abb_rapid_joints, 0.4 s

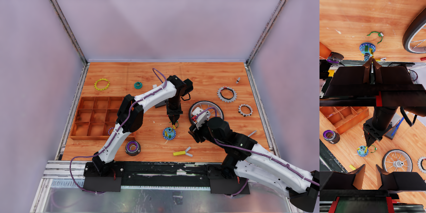R joints 54 35 31 -27 8 -2, 163 -126 155, 61 60 -51, 74 -67 9, 36. L joints -49 136 125 -85 5 -53, 237 -41 77, -14 1 -99, 6 -100 -2, 4. Camera -181 8 936, 51 3 -86, 2 -100 -2
T_ROB_R: MoveAbsJ [53.5,34.5,30.6,-26.8,8.0,-2.3], vmax, fine, tool0;
T_ROB_R: g_MoveTo 35.8;
T_ROB_L: MoveAbsJ [-49.5,136.1,125.2,-84.5,5.4,-52.6], vmax, fine, tool0;
T_ROB_L: g_MoveTo 3.8;

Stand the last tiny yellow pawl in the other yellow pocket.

T_ROB_R: MoveAbsJ [49.6,33.2,29.8,-27.6,1.2,-0.1], vmax, fine, tool0;
T_ROB_L: MoveAbsJ [-49.4,136.1,125.6,-84.7,5.2,-52.5], vmax, fine, tool0;
T_ROB_L: g_MoveTo 0.0;
